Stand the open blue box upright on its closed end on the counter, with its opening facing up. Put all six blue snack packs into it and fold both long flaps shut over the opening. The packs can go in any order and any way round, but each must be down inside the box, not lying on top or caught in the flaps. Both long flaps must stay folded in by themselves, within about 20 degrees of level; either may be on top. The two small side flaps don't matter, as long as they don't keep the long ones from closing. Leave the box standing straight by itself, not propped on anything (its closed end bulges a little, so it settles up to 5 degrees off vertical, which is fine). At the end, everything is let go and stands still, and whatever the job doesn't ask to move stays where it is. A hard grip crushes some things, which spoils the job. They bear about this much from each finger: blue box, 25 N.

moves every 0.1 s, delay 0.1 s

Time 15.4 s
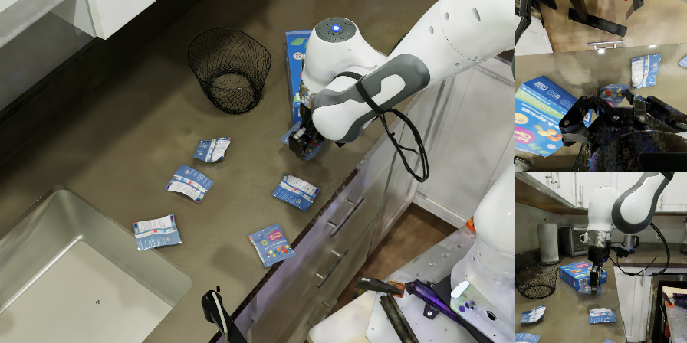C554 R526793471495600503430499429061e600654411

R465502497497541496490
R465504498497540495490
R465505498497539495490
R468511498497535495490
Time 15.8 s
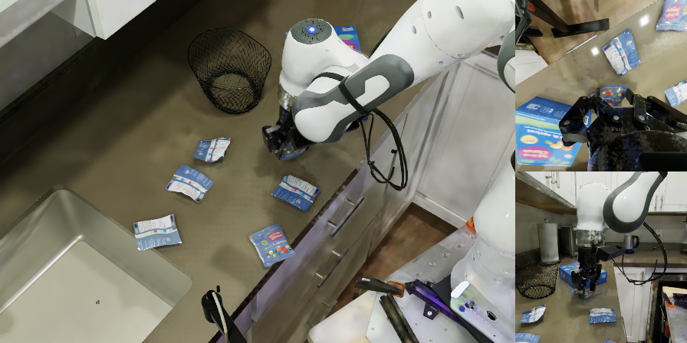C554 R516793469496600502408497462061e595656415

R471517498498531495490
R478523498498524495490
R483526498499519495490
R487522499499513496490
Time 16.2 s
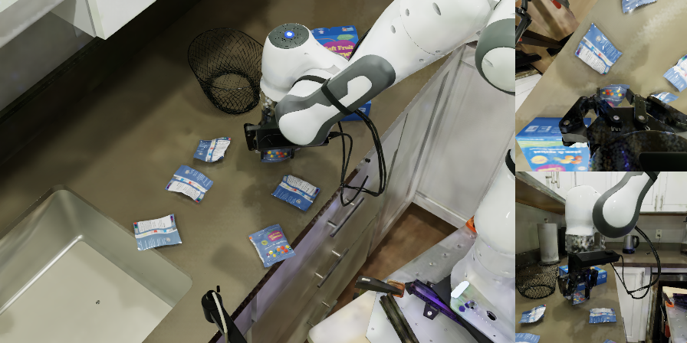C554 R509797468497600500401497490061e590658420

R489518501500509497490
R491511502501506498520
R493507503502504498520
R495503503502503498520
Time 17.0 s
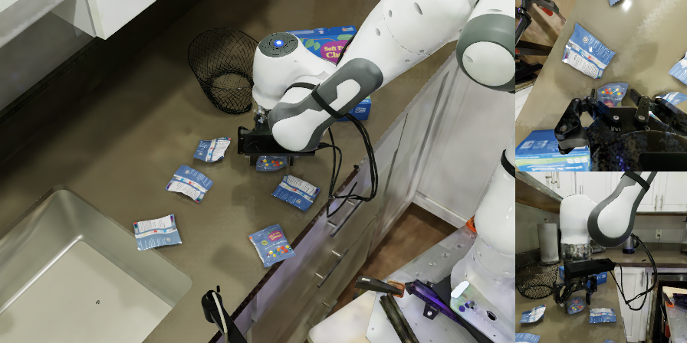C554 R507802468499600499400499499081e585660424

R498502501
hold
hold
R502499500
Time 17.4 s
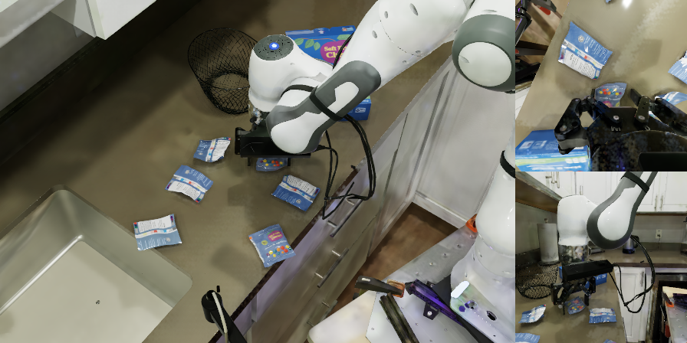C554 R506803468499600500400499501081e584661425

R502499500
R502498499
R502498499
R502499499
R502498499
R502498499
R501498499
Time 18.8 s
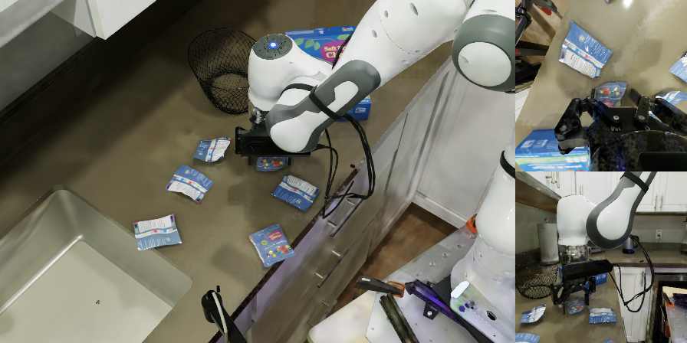C554 R506803468500600500400500501081e584661424

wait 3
R501492500
R501483500
R504466503501496501500
R507452506501493502500
R515445516503484504485
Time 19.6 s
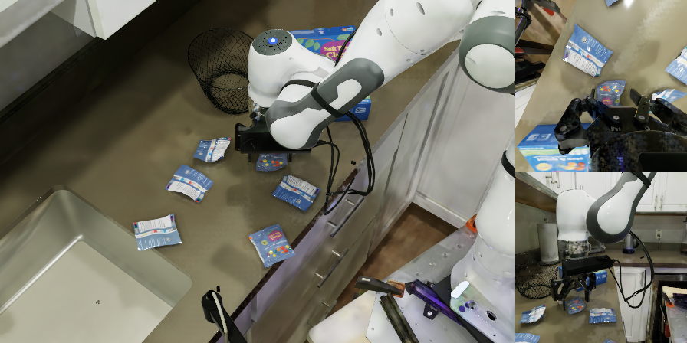C554 R506798469501600501400501499081e587659422

R524444524504477506485
R532450532505471508475
R537457536505468508484
R537468542505467508476
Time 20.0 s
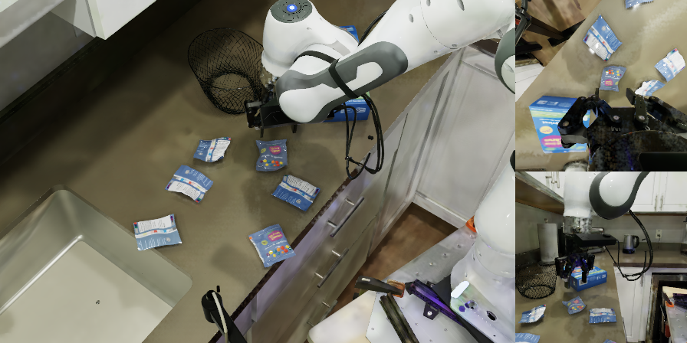C554 R511782476495600505403497477062e597655414

R534477547506466508482
R529487553506466509478
R525495559507466510487
R522499564508466511476
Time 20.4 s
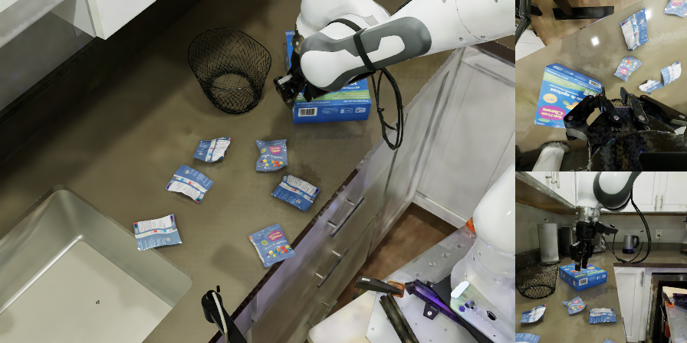C554 R522774489487599506417493445036e604654410

R521502568508466510485
R514505571509466510476
R508506574509466509483
R493511576510466509486
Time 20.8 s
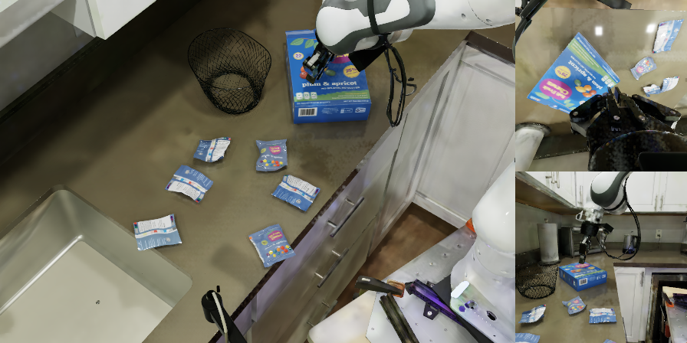C554 R530772505475597505441489420009e604654415

R481515576509466509495
R463522574508465508500
R450526574508465508500
R446528569507469507500
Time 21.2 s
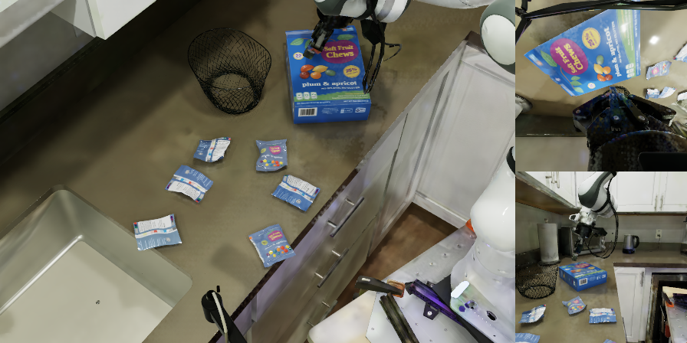C554 R526773522465594503473493404000e597658426

R447529564506473507500
R458525552504480506500
R468521543503485505500
R481515532502491504500
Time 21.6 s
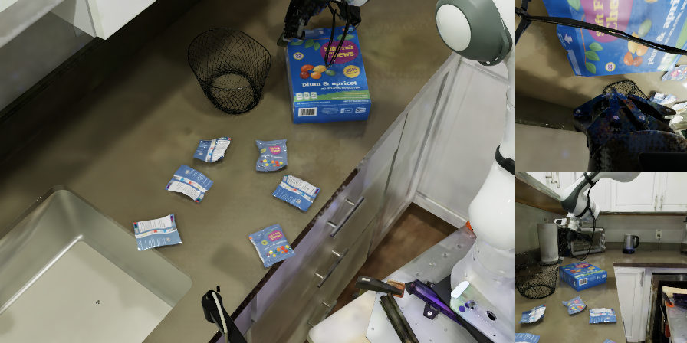C554 R512778536461592498500498400000e588666441

R489510523502495503500
R494507517501498503500
R497506513
R499507511
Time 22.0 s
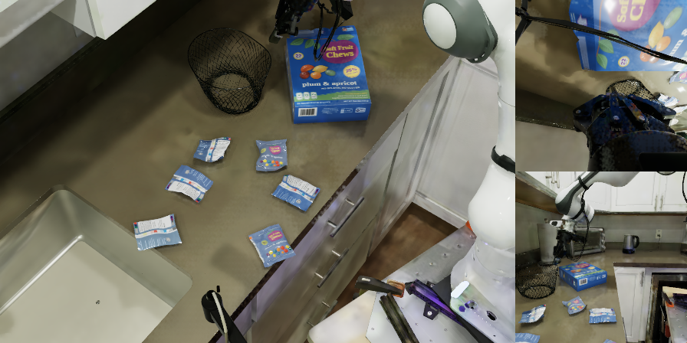C554 R509780540460592497506499400000e585670446

R500508511
R500508510
R500506507
R498503504
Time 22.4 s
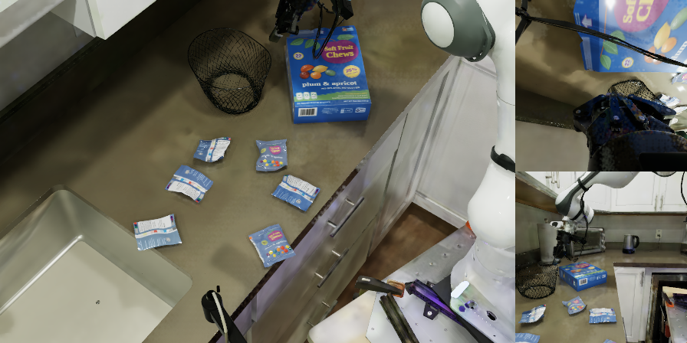C554 R509781542458591497506499400000e585671447

R498500501
R498498500
R500498499
hold
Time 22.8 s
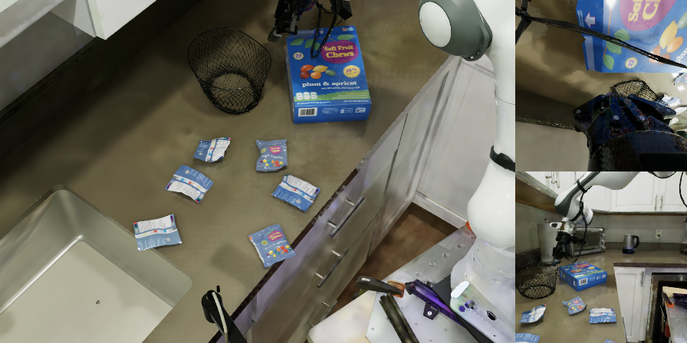C554 R508782543458591497506499400000e585672448

R502499499
R502500499
R502500499
R502500499
R502500499
R502500499
R502500499
R502500499
R502500499
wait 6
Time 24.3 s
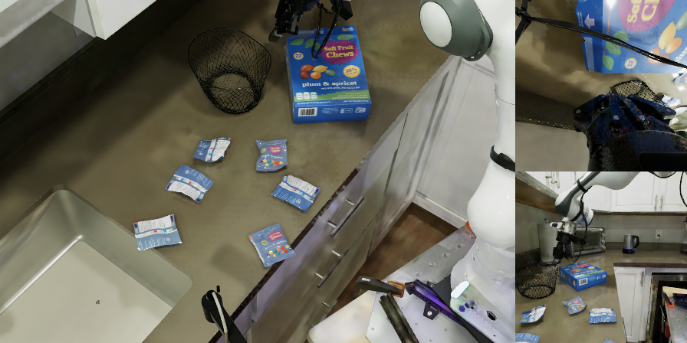C554 R509782542458591497506500400000e585672448

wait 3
R499508500
R499516500
R500528500
R500539501
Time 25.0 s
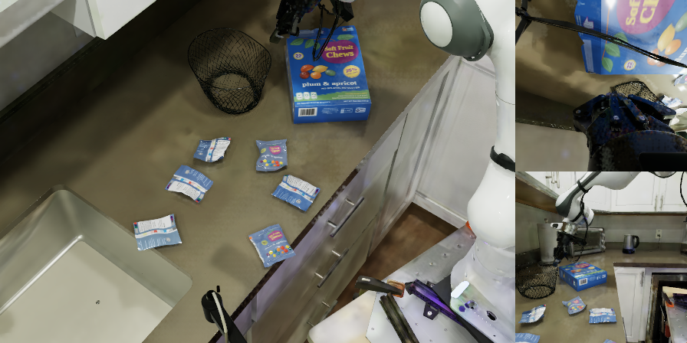C554 R510783542458591498505500400000e585672448

R505536503500500500500
R510528506
R515516512500505501500
R519507516501509501500
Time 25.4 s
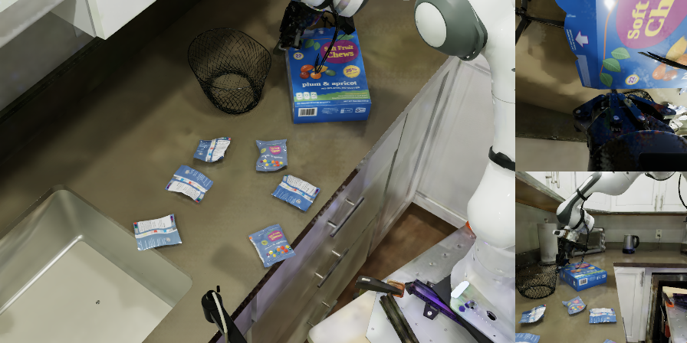C554 R512792542459591498503499400000e584674450

R521502518501512501500
R523501518500514501500
R525500516499517501500
R527499515499518501500
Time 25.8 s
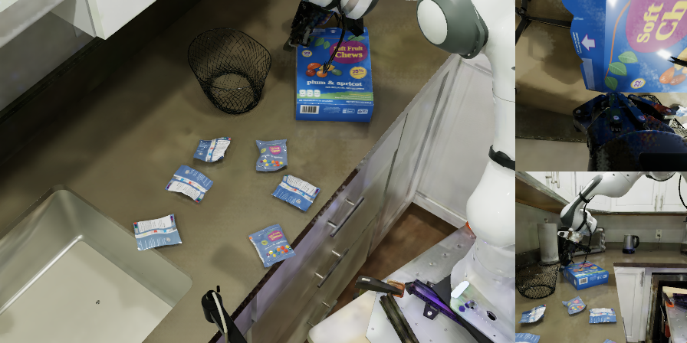C554 R519793547458591504492501400000e585674451

R528498512499518500500
R529497511499518500500
R528497509499518500500
R528497508498518501500
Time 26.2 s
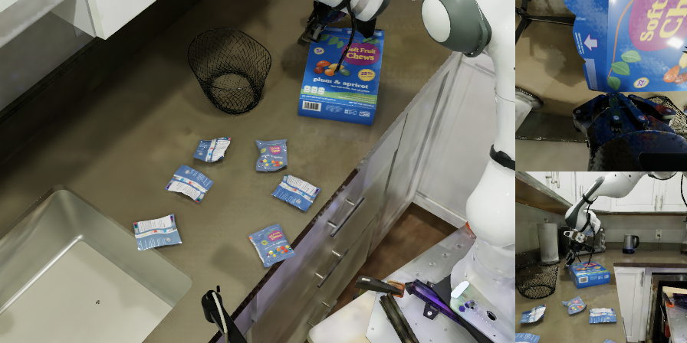C554 R528793552460591512475501403000e587673450

R525498505498516501500
R522498504499514501500
R516498502499511501500
R511498501499508501500
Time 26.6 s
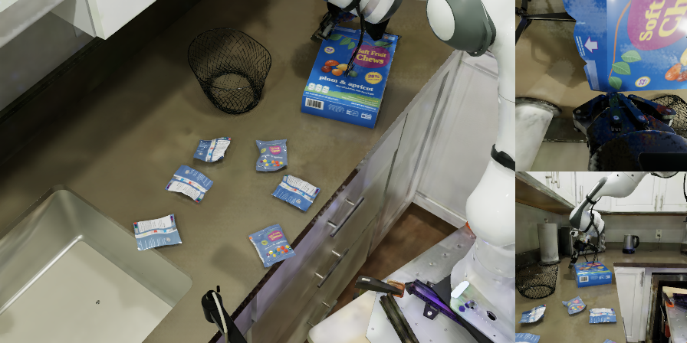C554 R535793554462591518460501408000e588671449

R505498500499505501500
R502498500499503501500
hold
hold
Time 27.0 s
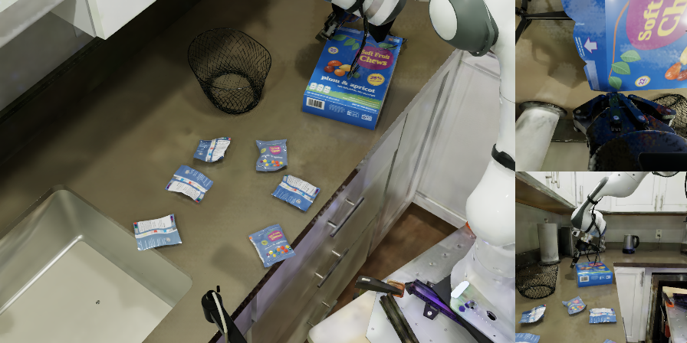C554 R538793555463591519456501410000e589671449

hold
hold
hold
hold
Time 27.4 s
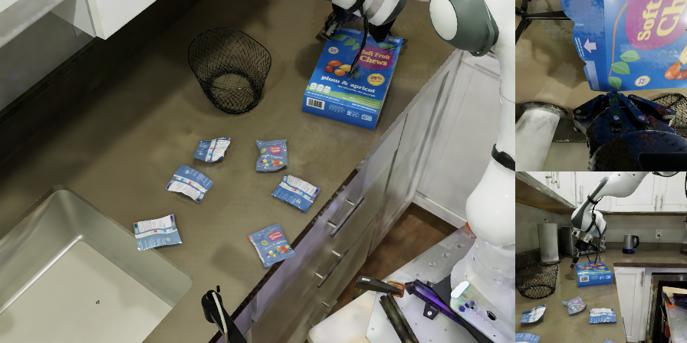C554 R538793555463591519455501410000e589671448

hold
hold
R498500500
hold
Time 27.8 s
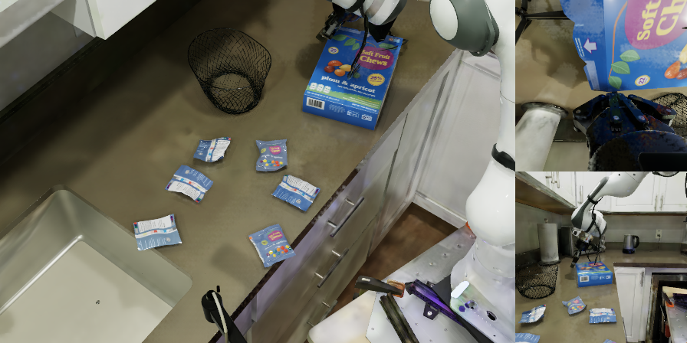C554 R538792555462591519455500411000e589670448

hold
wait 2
R498490501
R496481502
R492462504
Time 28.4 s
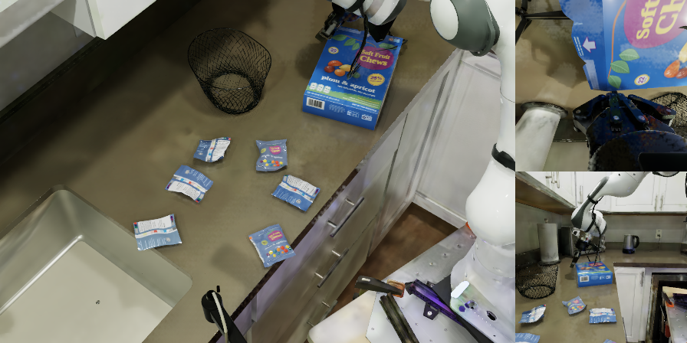C554 R537792555462590520455500411000e589670448

R490448504
R497449504494500501514
R506458503488501504510
R522477504480503507524
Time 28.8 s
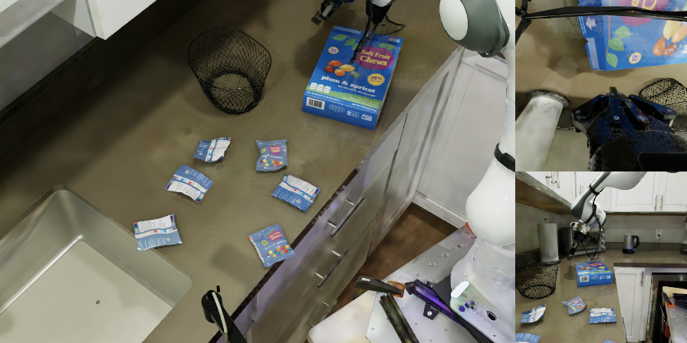C554 R534778556459590518454497411007e592667445

R534494507475504509515
R541506511471505512530
R541512515470506514521
R538516518470507515529
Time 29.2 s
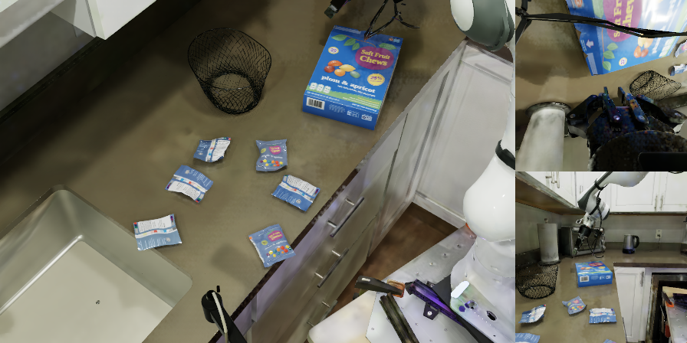C554 R545772555450587498452471417033e597668448

R535518519469506514520
R532519519469506514518
R530519519469506515513
R528520519469506515500
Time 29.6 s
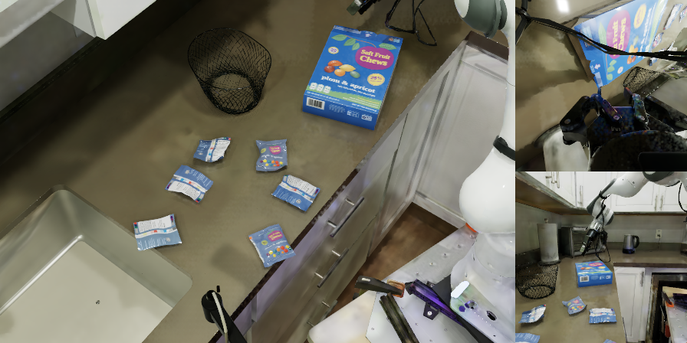C554 R557775557437574477454440434058e604678461

R527521518469505515500
R523521517469505515500
R520521516469505515500
R514521514472504513500
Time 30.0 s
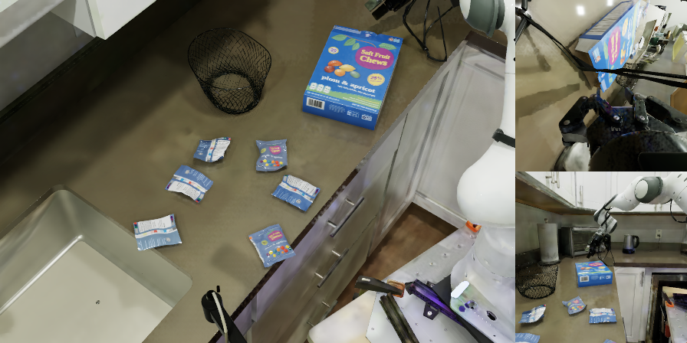C554 R567777559424553463462417460060e613694474

R509520512475503512500
R503517510481502509500
R499514508485501506500
R497511505491500503500
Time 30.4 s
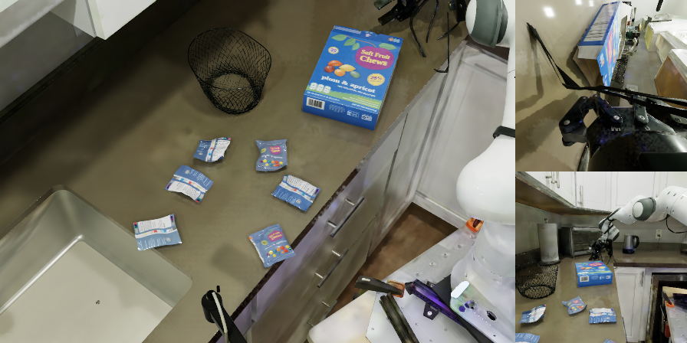C554 R571781561416533457472406482060e621712482

R496508503494499500500
R496506502496498499500
R497506501497498499500
R497507500
